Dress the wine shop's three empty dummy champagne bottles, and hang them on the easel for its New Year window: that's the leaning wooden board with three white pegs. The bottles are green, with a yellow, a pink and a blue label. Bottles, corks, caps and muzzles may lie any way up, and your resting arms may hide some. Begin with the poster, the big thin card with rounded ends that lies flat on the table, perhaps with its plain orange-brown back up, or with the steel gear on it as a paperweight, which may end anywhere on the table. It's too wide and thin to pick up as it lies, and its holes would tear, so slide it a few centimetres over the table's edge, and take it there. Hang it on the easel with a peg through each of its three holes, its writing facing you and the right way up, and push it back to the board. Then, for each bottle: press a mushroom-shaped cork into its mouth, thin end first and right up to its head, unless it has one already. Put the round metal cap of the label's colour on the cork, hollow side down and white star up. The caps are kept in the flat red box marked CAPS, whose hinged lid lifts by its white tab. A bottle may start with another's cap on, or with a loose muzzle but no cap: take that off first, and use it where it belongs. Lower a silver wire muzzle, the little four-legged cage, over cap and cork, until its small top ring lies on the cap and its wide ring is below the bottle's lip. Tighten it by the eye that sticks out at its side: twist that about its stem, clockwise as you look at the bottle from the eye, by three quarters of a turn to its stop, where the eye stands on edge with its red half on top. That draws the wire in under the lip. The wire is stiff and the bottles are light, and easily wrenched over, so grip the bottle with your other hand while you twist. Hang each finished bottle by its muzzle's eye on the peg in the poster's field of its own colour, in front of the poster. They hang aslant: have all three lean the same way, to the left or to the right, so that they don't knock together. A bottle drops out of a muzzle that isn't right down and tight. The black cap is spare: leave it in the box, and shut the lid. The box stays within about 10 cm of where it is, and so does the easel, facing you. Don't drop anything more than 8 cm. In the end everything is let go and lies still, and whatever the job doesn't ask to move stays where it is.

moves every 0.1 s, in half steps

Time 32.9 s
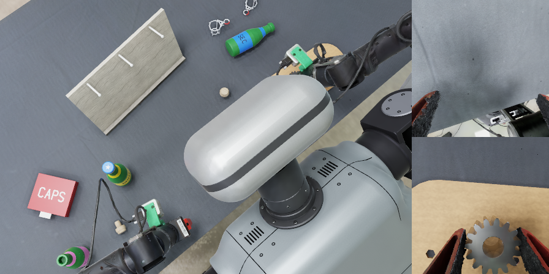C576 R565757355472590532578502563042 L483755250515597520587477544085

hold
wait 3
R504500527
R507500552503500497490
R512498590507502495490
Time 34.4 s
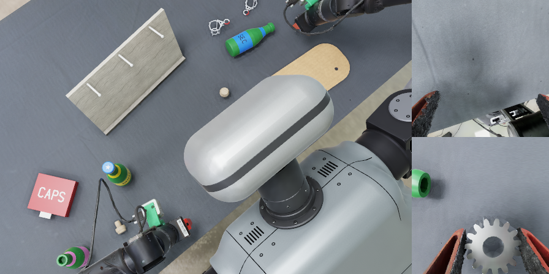C576 R572757400474591533577499564042 L483755250515597520587477544085

R505504576498502506490
R494504539499500507490
R489500514
R489500501
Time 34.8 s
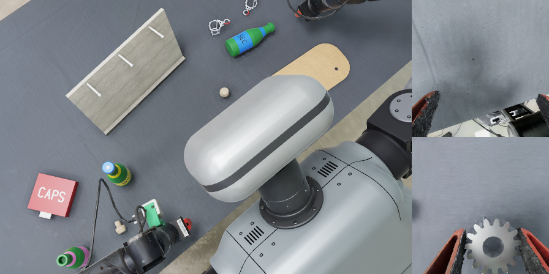C576 R575757410473590533578500562042 L483755250515597520587477544085

R492502501
R493500502
R493500499
R494500501
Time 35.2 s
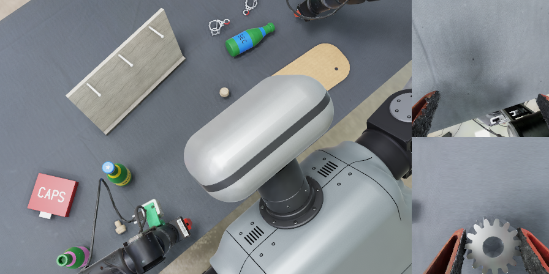C576 R574757410472590533578501563042 L483755250515597520587477544085

hold
hold
hold
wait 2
R500512500
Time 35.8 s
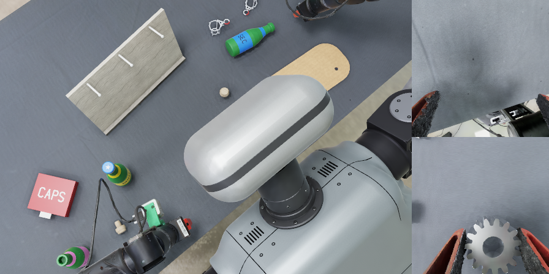C576 R574757409472590533578501563042 L483755250515597520587477544085

R501526498498500499490
R504536495
R503538493497498497490
R503530493
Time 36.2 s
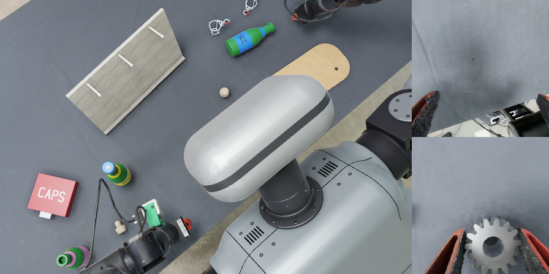C576 R573762410472590532578502562042 L483755250515597520587477544085

R505522494
R504516495
R503514497
R503512497
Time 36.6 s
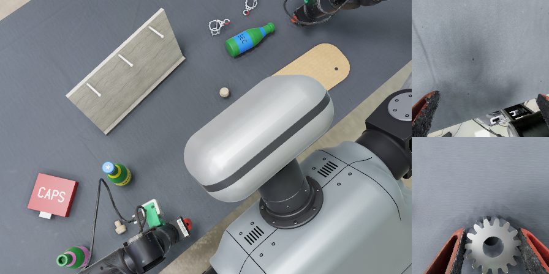C576 R573765409472591532578502563042 L483755250515597520587477544085

R504508498
R504506498500500497521
R504504498500500497521
R504504498500500497518
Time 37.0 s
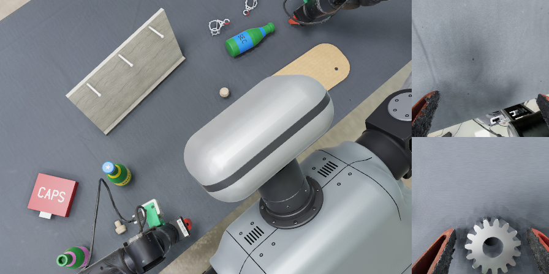C576 R573765410472590532578502563060 L483755250515597520587477544085

R504504495
R504504495
R504504495
R501504498
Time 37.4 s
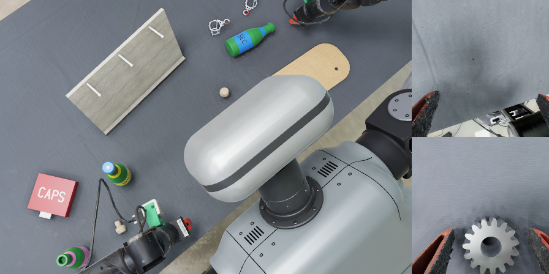C576 R574765410472591532578502563062 L483755250515597520587477544085

hold
hold
hold
hold
R504492498
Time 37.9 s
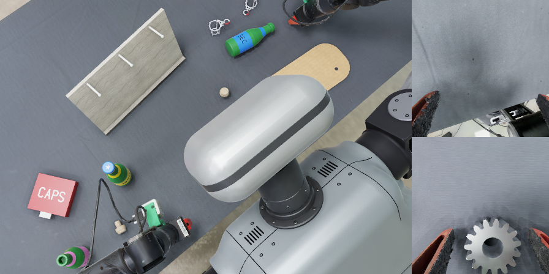C576 R573765409472591532578501563062 L483755250515597520587477544085

R505482497
R508468491
R513454493
R518444491500502500514
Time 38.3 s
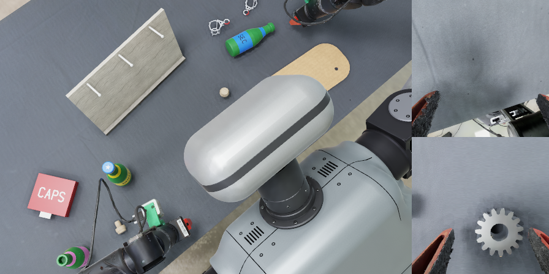C576 R573761407472591531577502564062 L483755250515597520587477544085

R519442490500502500514
R512464460485506490507
R504486431472510480500
R486502416466506478500
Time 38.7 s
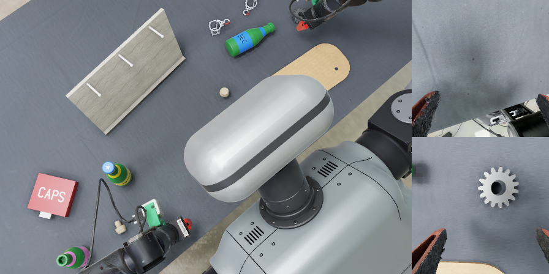C576 R578755397485597520581501559075 L483755250515597520587477544085

R470514406465502479500
R471520422471502482500
R475524439477500484500
R482516468486500491500
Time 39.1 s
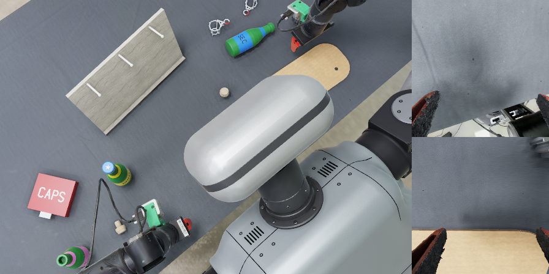C576 R574759383497600502582501557075 L483755250515597520587477544085

R489508486494500498500
R497502497
hold
hold
hold
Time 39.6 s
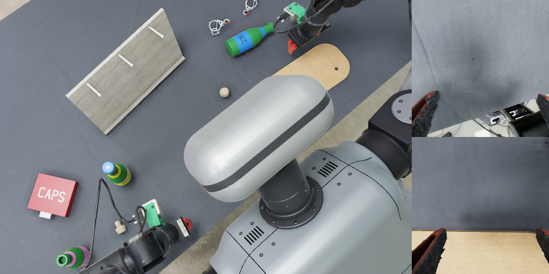C576 R573759382498600501582501557075 L483755250515597520587477544085

R503518500
R503538500
R501540496
R498534493
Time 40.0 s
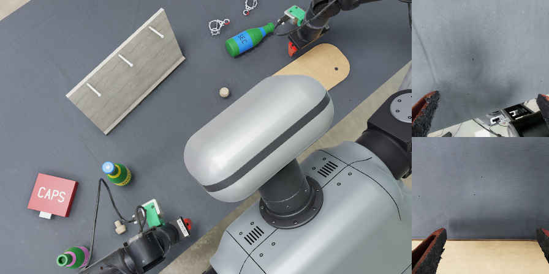C576 R574764383499600501583501556075 L483755250515597520587477544085

R497522495
R495518496
R496514499
R496514499
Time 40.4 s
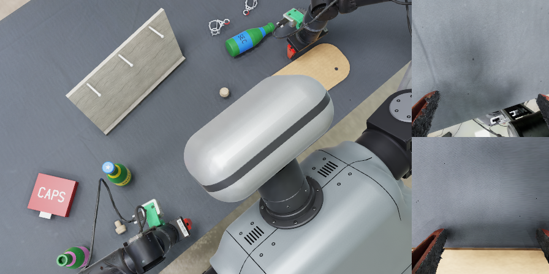C576 R574767382499600500583501556075 L483755250515597520587477544085

R497510497
R497508497
R497508497
R497508497
R497508497
R497506497
R497506497
R497506497
R498506499
R498506499
R500506497
R498506496
R500506497
R501502496
R502496494
R506496489
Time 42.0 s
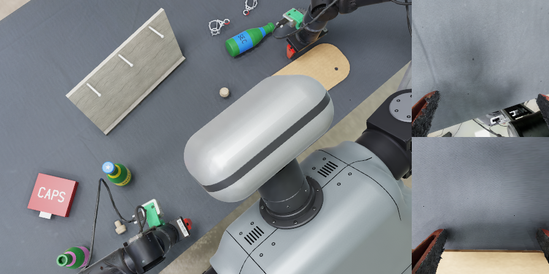C576 R574767382498600501583501556075 L483755250515597520587477544085

R511498486
R518498481500504500500
R523500478498508499500
R533500472498516499500
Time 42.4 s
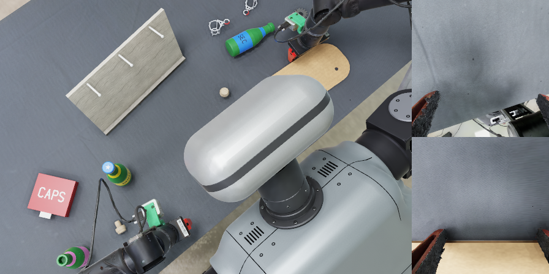C576 R575767379497600501585502553075 L483755250515597520587477544085

R538498469498522499500
R547498461497528497500
R550498458500532497500
R548498454500532497500
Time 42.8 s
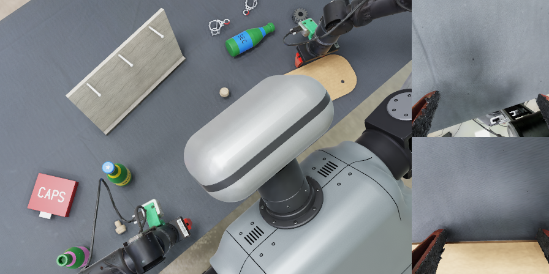C576 R581767372497600501594502534075 L483755250515597520587477544085

R546498450497532497500
R542498449497532497500
R540498448500532497500
R537498445500532497500
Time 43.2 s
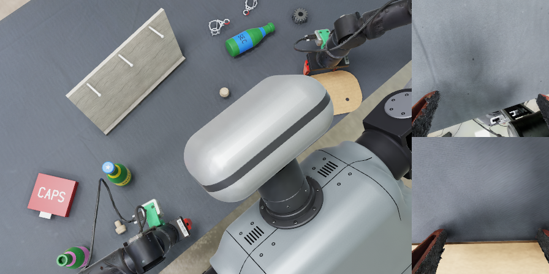C576 R586767365497600502599503513075 L483755250515597520587477544085

R534498442497530497500
R530500442497530497500
R527498442497532497500
R521498437497530497500
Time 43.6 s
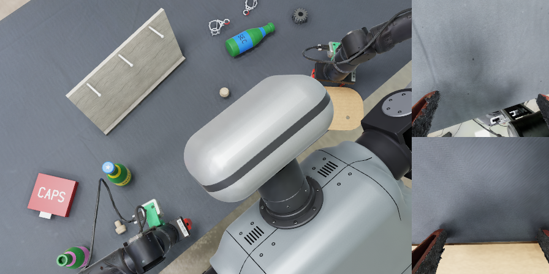C576 R590767353497600503599503485075 L483755250515597520587477544085

R516500436497530497500
R513500443497524497500
R509500451497520497500
R507500459497518497500
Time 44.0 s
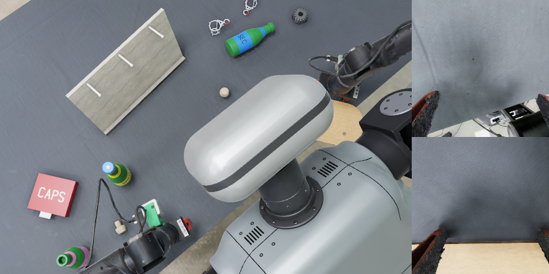C576 R592767345498600503594503467075 L483755250515597520587477544085

R508498465497514497500
R506498477497508497500
R503498487
R503488503
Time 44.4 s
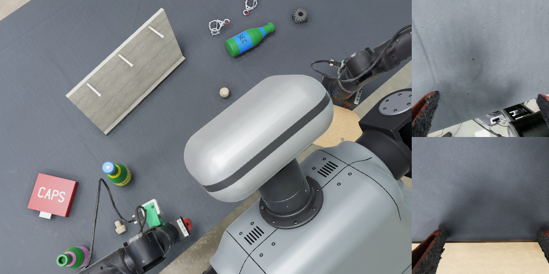C576 R592767341498600502593502462075 L483755250515597520587477544085

R502478510
R501458514
R500442518
R500458518
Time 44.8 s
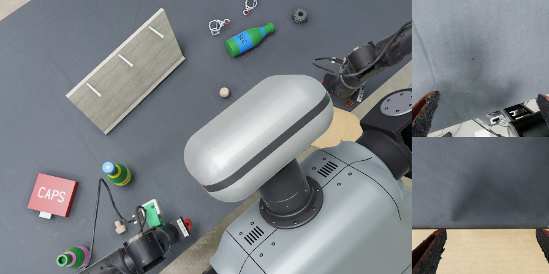C576 R592762341499600499593501463075 L483755250515597520587477544085

R502480517
R501492508
R502492504
R502494504
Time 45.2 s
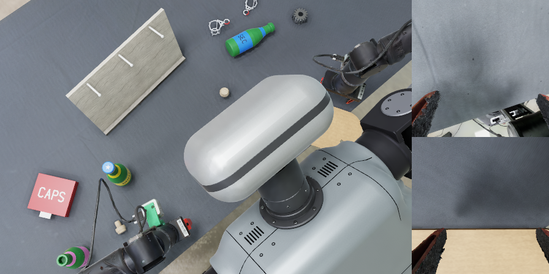C576 R592760342499600500593501462075 L483755250515597520587477544085

R502494504
R502496504
R502496501
hold
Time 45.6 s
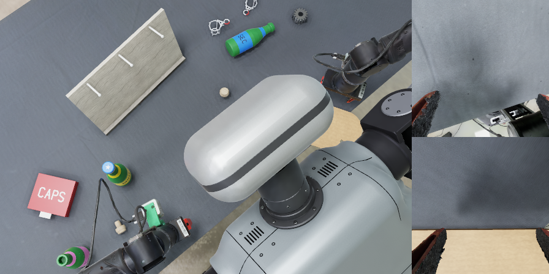C576 R592759343499600501592501462075 L483755250515597520587477544085

hold
hold
hold
R508494465491504508460
R514486432482506519460
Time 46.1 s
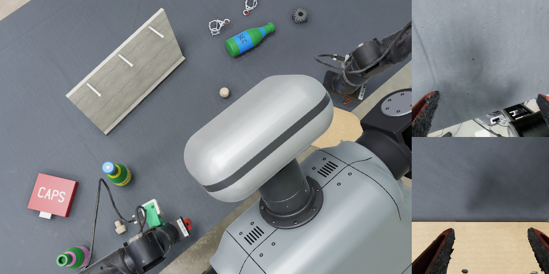C576 R591758339493600497592505461051 L483755250515597520587477544085

R533486403471508523469
R546490390467510522488
R551498390465508521500
R553504391462506521500
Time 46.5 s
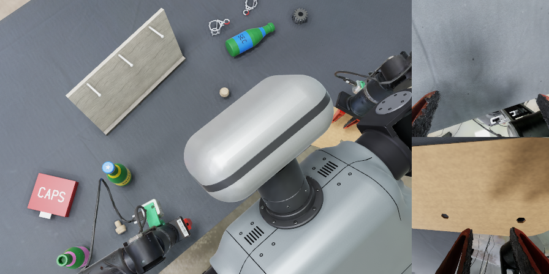C576 R593756321473594479588515455030 L483755250515597520587477544085

R554518408467502525500
R551526418470498530500
R550532435480490538500
R543536450486486545500
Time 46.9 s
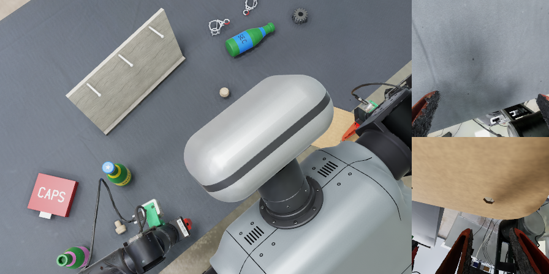C576 R601759309448577463583534455030 L483755250515597520587477544085

R545534470498482550500
R547530484505478553500
R546526494511478550500
R544524500515478551500
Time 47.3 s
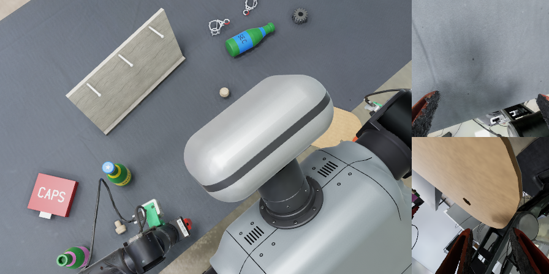C576 R609763310429557458569567473030 L483755250515597520587477544085

R534518497521486553500
R528518494524492553500
R512516482521512548500
R500518477520528545500
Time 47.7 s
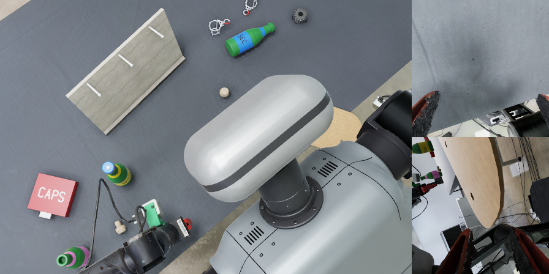C576 R613765312412535468539592492030 L483755250515597520587477544085

R495514465517542537500
R493514461514550530500
R496508461511548524500
R498508465510544519500
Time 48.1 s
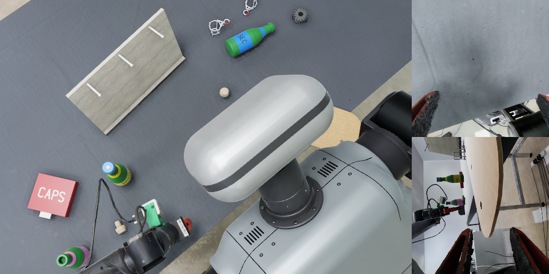C576 R612766311402517502517598499030 L483755250515597520587477544085

R497506472504526511500
R499504476496508505500
R500500490
R504498495
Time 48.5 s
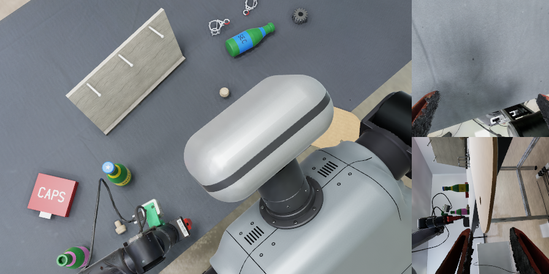C576 R611767308401514510514599498030 L483755250515597520587477544085

R504498495
R504498495
R503500497
hold
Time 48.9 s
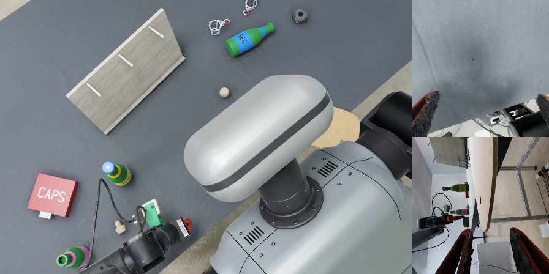C576 R612766308401514510514599498030 L483755250515597520587477544085

hold
R484498500501500506500
R469498503503500513500
R465498505503500515500
R463502504502500517500
R467502502500500513500
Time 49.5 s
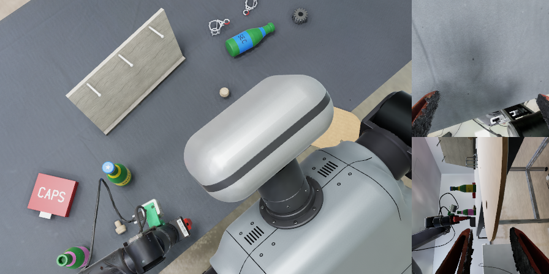C576 R607766308401506510506600499030 L483755250515597520587477544085

R470502502501500511500
R472500503501500511500
R472500503501500511500
R480500502501500508500
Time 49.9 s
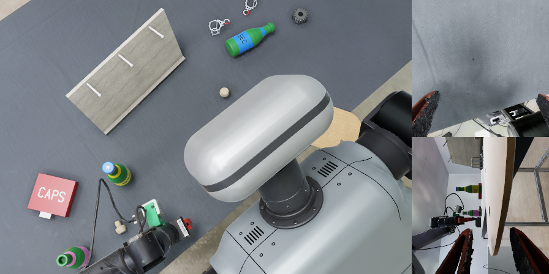C576 R603766308401500510500600500030 L483755250515597520587477544085

R489500501
R493500502499500502470
R494500501500500500470
R494500501502500501485
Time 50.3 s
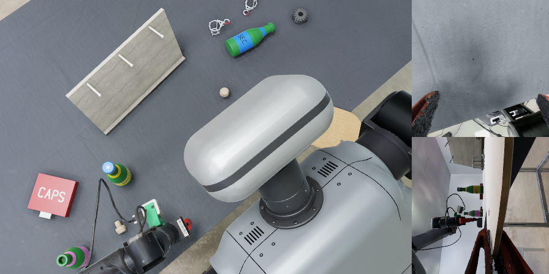C576 R603766308401499511499600499002 L483755250515597520587477544085

R496500502
hold
hold
R497494497
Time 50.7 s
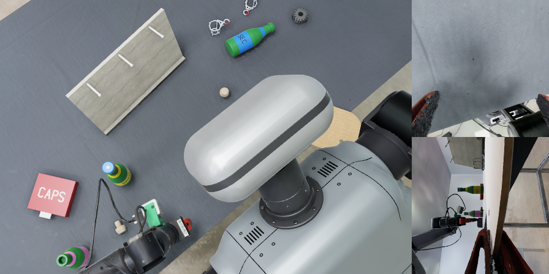C576 R602766309401499511499600500002 L483755250515597520587477544085

R497490497
R495480496500500497498
R495474493
R498468496499500494499
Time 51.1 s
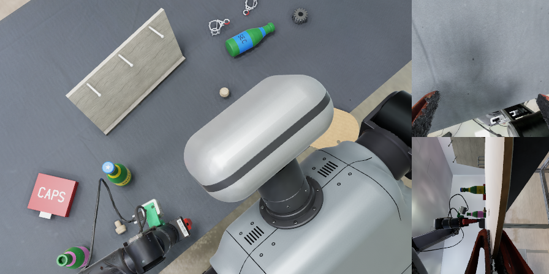C576 R599763307401498511498600499002 L483755250515597520587477544085

R499466494499498494499
R503476497
R507492501
R507500501
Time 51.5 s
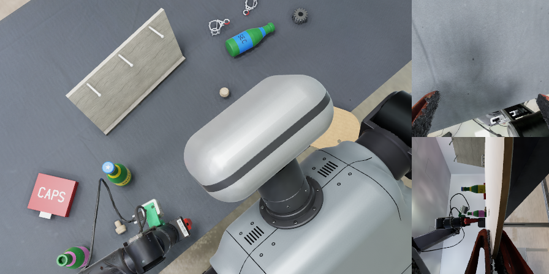C576 R598759307401499510499600499002 L483755250515597520587477544085

R506500499
R506500499
R506500499
R506500499
hold
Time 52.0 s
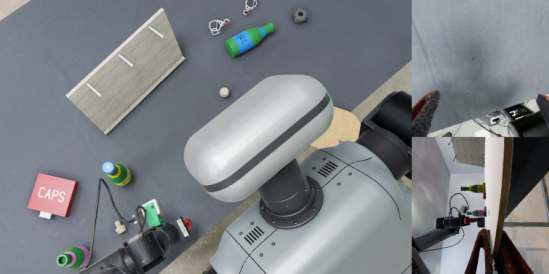C576 R599759307401500510500600499002 L483755250515597520587477544085

hold
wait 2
L500474500
L500448500
L482438509513518500500
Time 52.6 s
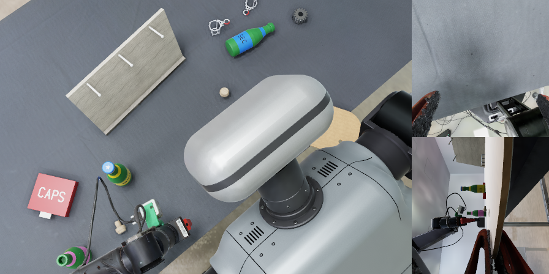C576 R599759307401500510500600499002 L483749250517596521588475541085

L465440515526536500500
L434444511531536507500
L420444510535534511500
L409442511539530516500
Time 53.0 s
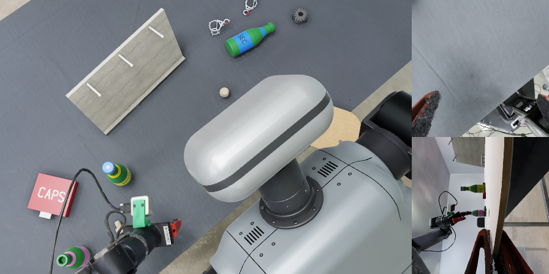C576 R599759307401500510500600499002 L474737254524589538596472504085

L399442510540526520500
L397442512542524521500
L395440512544520523500
L408448508539512522500
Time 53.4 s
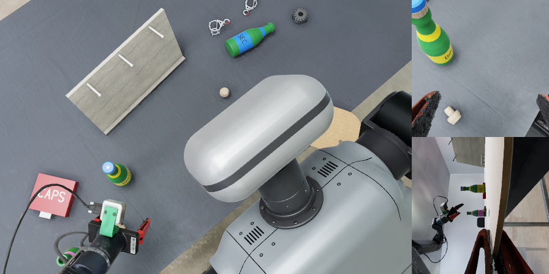C576 R599759307401500510500600499002 L457725258523577560596490475085

L421456505533506519500
L457478499517502511500
L480494496503496503500
hold
